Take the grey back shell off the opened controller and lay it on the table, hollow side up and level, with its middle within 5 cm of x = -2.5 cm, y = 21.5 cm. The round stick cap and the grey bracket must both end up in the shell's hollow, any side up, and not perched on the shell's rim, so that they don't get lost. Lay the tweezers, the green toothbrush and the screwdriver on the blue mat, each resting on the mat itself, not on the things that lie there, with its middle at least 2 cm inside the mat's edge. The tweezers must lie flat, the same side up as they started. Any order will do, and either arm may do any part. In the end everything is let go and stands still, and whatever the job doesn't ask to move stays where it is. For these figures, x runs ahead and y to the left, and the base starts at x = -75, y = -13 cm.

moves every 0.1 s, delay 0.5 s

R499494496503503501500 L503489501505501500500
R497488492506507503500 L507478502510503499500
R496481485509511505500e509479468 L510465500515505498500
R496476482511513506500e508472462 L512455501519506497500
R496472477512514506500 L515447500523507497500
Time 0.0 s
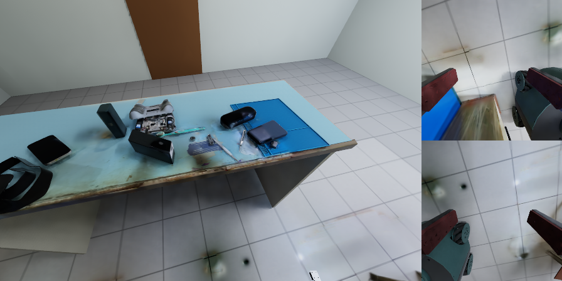C550 R604726237502599514600498500086e609616163 L398725216498599512600503499086e395606148

R495468477514517507500 L516442502525508497500
R494466478515518507500 L516440501526508497500
R494465480515518508500 L515439503526508497500
R493464483515518508500 L513439505526508497500
R494463485515518507500 L512438507526508498500
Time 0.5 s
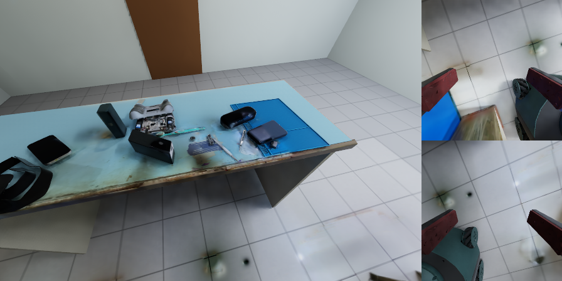C550 R602716229499595530598507481086e606605148 L404705219504591542599501489086e399591135

R493462489515519508500 L510438509527508497500
R494462491515519508500 L509438511527508497500
R494461494513511508500 L508438513526509500500
R493460495510504508500 L507438514526510502500
R492458498507491508500 L506439516525512507500
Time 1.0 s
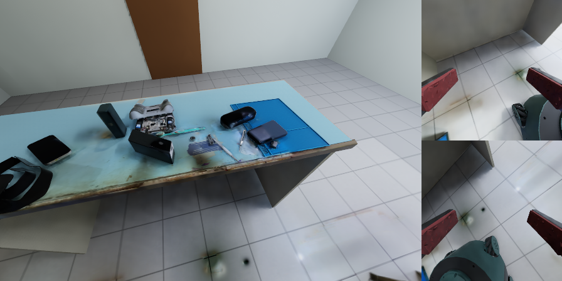C550 R599699221500584554587527458086e589587131 L411676222517563576597504475086e407573124

R490458500504480507500 L505440518524513512500
R490457503503476507500 L504440519523514514500
R490456505503477507500 L503440520523514514500
R490455509503477507500 L501441522524514513500
R489454511503476507500 L500442523524514513500
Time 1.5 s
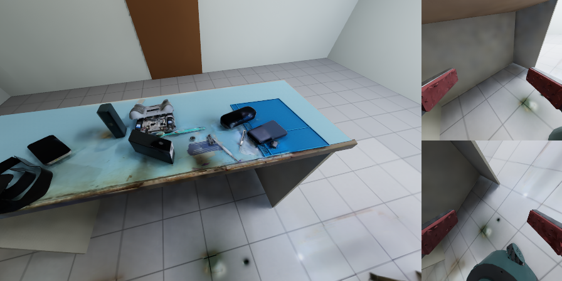C550 R594677218497569572573551455086e586568125 L416641230534519592590523463086e405569123

R489454513503476507500 L500442524523514514500
R489455514503477507500 L499442525523514514500
R488455516503478507500 L499443525523514514500
R488455517502478506500 L499443525523514514500
R489455517502478506500 L500445526524514513500
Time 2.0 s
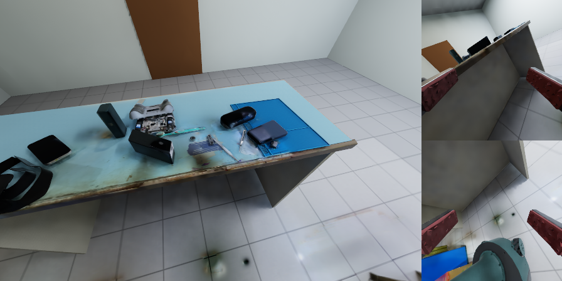C550 R590654222459562567579561492086e630553128 L416611241555492583568561461086e392573126

R489455517503478507500 L502446526524515513500
R488455518503478507500 L505450527524515514500
R487455518502478507500 L507455528524515515500
R486457519502478507500 L510459530524515515500
R486458520503478506500 L513463531524515514500
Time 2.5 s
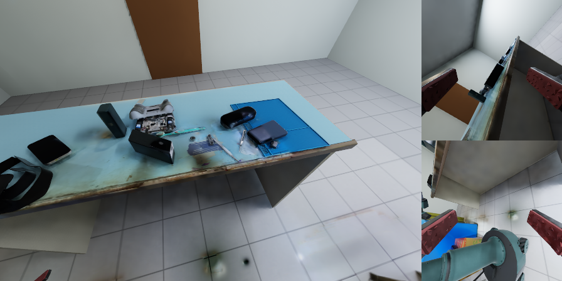C550 R585630230428552546567570525086e665540155 L415582256578479559540589480086e368584143

R485459522503477506500 L514469529516513511500
R485461522503477507500 L515474527507510509500
R484462525503476507500 L514482523489504503492
R483462526503476507500 L513487520474499499492
R482464528501485503500 L513491519470498498490
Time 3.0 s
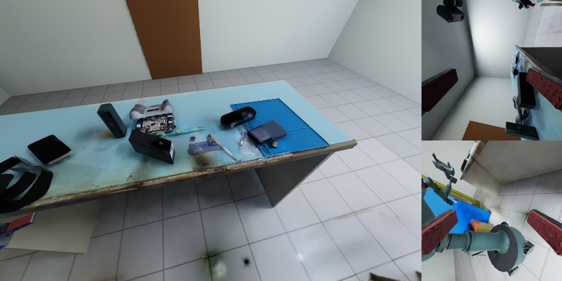C550 R579609240411541519545574549086e678527189 L418561270593482531516598511086e343591175

R481467529498494498500 L513492519470498497492
R481469531496506492492 L515494520470498497490
R481471533495515488492 L516496520470498497492
R481472534495518486490 L517497520470498497490
R481473534494518486493 L518498520470499498493
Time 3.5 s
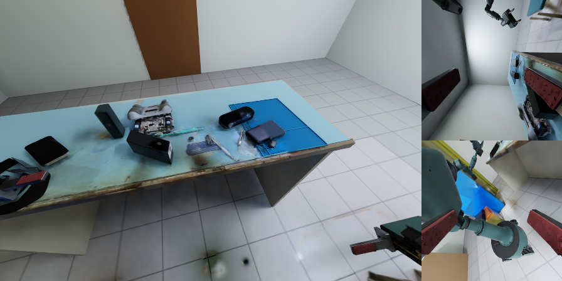C550 R575582248406531483513575565086e679511216 L428543280597492524510599495078e331569197

R480475535494518486491 L518499521470499498490
R479477536495517486493 L519500521470498498492
R478479537495517486492 L520502522469498497490
R478481538494517486494 L521504522468498497492
R479484535495516486492 L522506523469498498490
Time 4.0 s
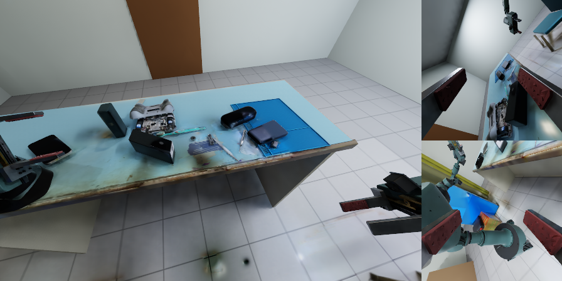C550 R562573272411546497538576553075e670507225 L433548297595502531517581443063e324555214

R480486533495515487494 L523507522469498498493
R483489526496512490494 L521507519472498497492
R486492521497509492500 L519506517476498498494
R491495514497507494500 L514505512483499499495
R493497509498505496500 L510504507489500499500
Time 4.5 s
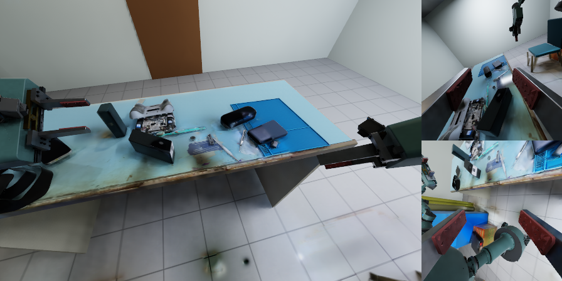C550 R551561294431570519572565523061e648483230 L443548311594516530524532409046e331519232

R496499504498502498500 L505503502493500499500
L503502499
L501501498
R500502499 L501501498
R500501499 L501501498
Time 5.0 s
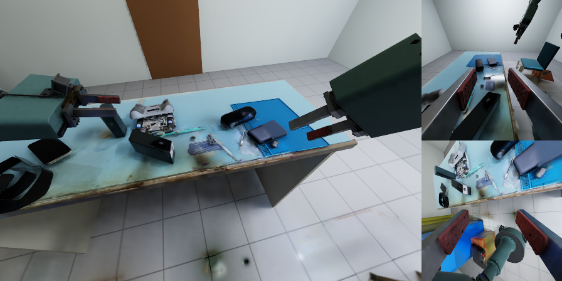C550 R545556304444579525582556508056e627470232 L450550319593524527528498404038e344503244

L501501498
hold
B504497503
B508495506
B513492509
B516490511
B516490512
B516490513
B516490512
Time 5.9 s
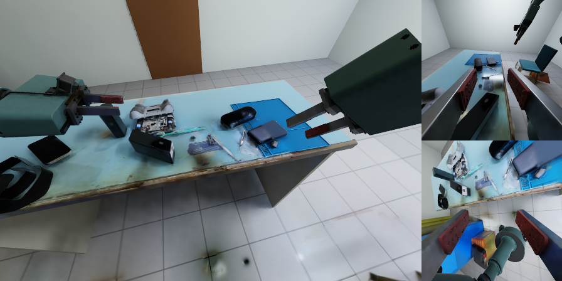C550 R544556305445580525583555506056e624470233 L451550320593525526528494404037e346502245

B516490512
B516489512
B516489512
B516489513
B516490513
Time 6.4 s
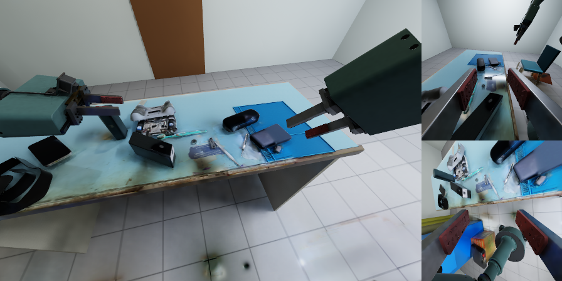C550 R544552298445580525583555506056e623465225 L451546313594525525528494404037e346498239

B517490513
B517490512
B516490512
B516489512
B516489512
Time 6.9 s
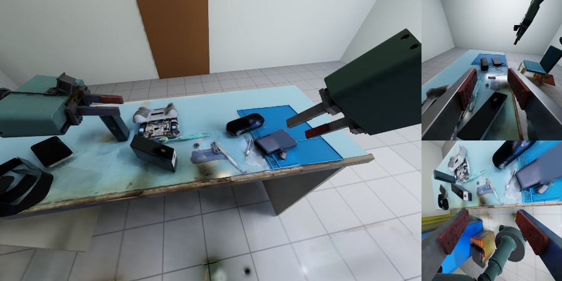C550 R544553302445580525583555506056e623467229 L451547317593525526528494404037e345499242

B516489513
B516490513
B516490513
B516490512
B516490512
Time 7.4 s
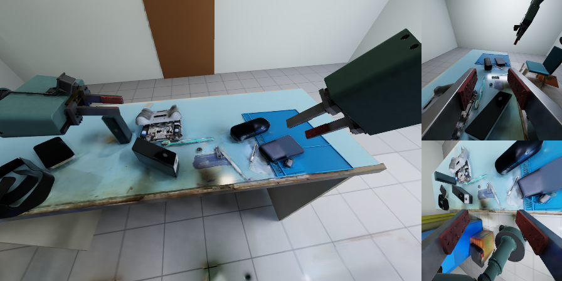C550 R543554302445580524583555507056e623467230 L450548316593525526529494404037e345500241

B516489512
B516489512
B516489513
B516489513
B516490513
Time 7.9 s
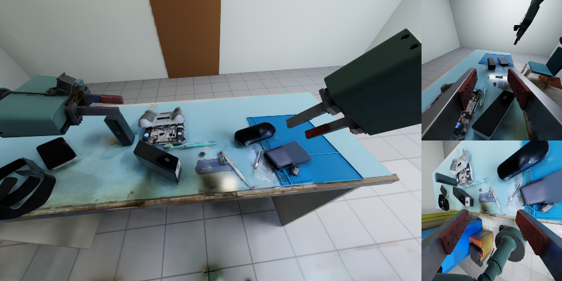C549 R542551302445580525583555506056e621465229 L449546317594525525527494404037e343497243

B516490512
B516490512
B516490512
B516489512
B516489513
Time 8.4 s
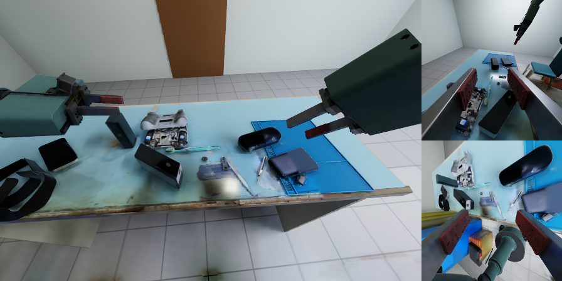C549 R544552301445580525583555506056e623466227 L451546315594525525528494404037e346498241

B516489513
B516489513
B516490512
B516490512
B516490512
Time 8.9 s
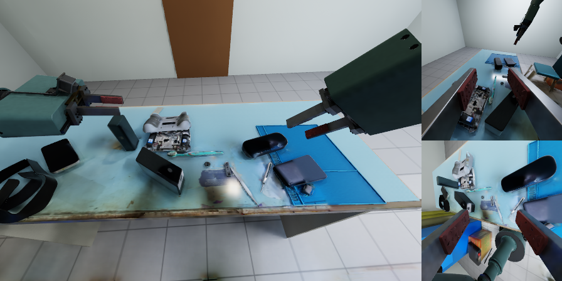C550 R543553303445580525583555506056e622467230 L450547317593525526528494404037e345499243

B516490512
B516489513
B516489513
B516489513
B516489512
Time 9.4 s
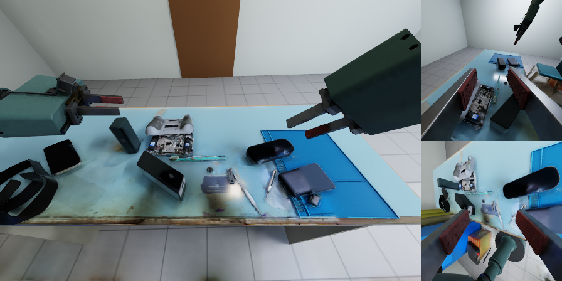C550 R545557300445580525583555506056e624471227 L452551314594525525528494404037e347503240

B516490512
B512492509
B508495505
hold
hold
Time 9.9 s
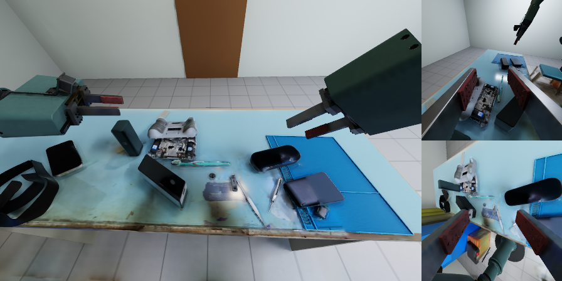C550 R542552300445580525583555506056e621466227 L449547316594525525527494404037e344499242

hold
hold
hold
R492504505500501500500
R484508510500503501500
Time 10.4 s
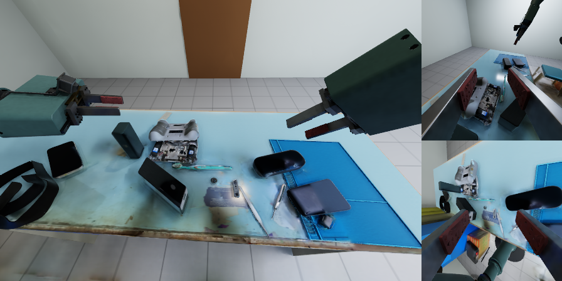C549 R543552300445580525583555506056e621465227 L450546316594525525527494404037e344498242

R474513517500504501500
R466516522500505501500
R459520526500505502500
R455522529500506502500
R453523530499507502500
R453523529499506502500
R453523529500506502500
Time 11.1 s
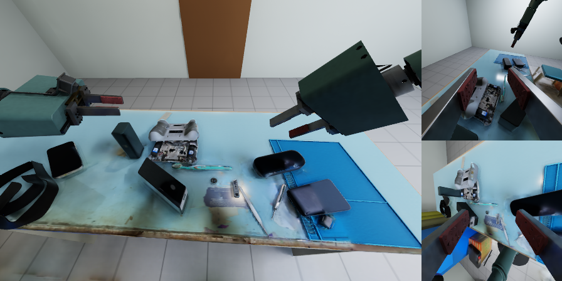C549 R535556306446579528583556501056e615467234 L450546316594525525527494404037e344498242

R453523529500506502500
R456525527500505501500
R459527525500505501500
R468528520
R475528515
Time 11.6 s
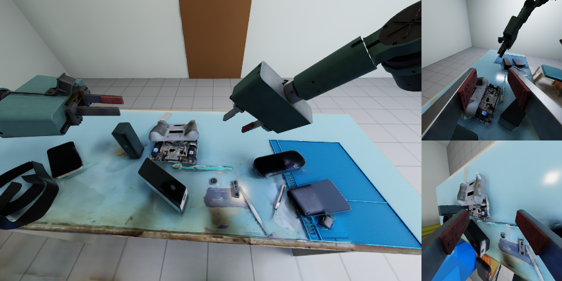C549 R512567322446577534580560491056e595475250 L450546316594525525527494404037e344498242

R483521510
R489515506
R495507503
R499502501
hold
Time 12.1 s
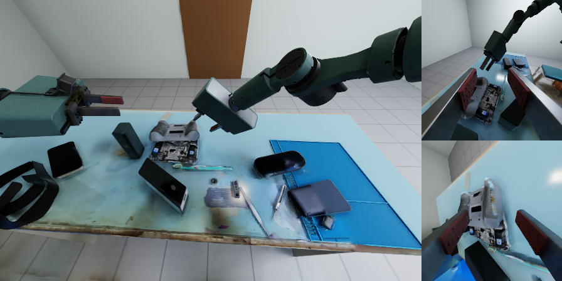C549 R492580336447576539577562485056e574489260 L450546316594525525527494404037e344498242

hold
hold
R494506505499498500500
R489512509499496500500
R487517509
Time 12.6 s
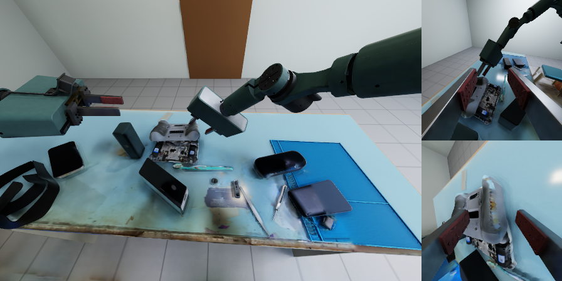C549 R488586338447576538577561485056e570496263 L450546316594525525527494404037e344498242

R487518508
R490514506
R493510504
R496505502500500500460
R499502500500500500460
R500500500500500500460
R500500500500500500460
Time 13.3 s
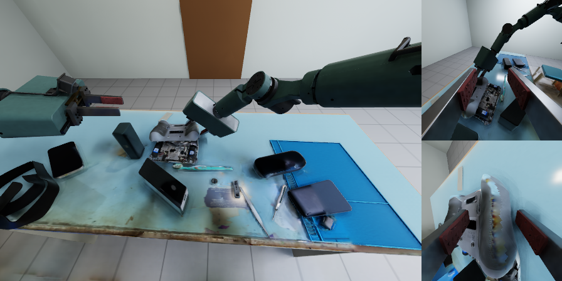C549 R483592343446576536578562486056e566504267 L450546316594525525527494404037e344498242

R500500500500500500460
R500501500500500500460
R500500499
hold
hold
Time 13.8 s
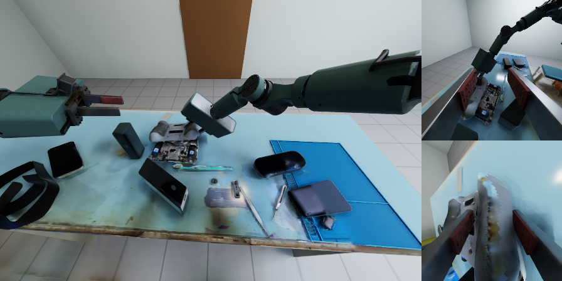C549 R481593344446576537577562486044e564507267 L450546316594525525527494404037e344498242

hold
R500491500500500503490 L499499502
R500483500500501506490 L498498504
R502478502500502506490 L497498505501499500500
R504476503500502504460 L496498506
R508467505500501504463 L495497507500498500500
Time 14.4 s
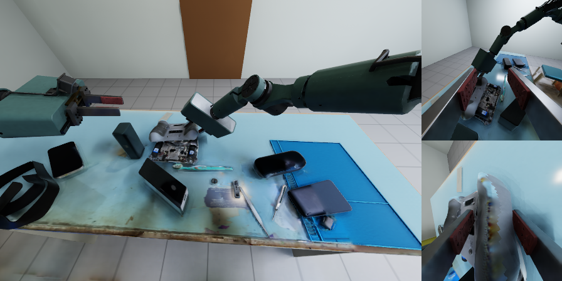C549 R481593344446576537577562486044e565507267 L450546316594525525527494404037e344498242

R511459507500501505465 L494496508
R514450510500502506467 L494495509501498500500
R516443511500502507468 L493496510
R514446506500502507468 L492495511501498500500
R511452501500502507490 L492494512501497500500
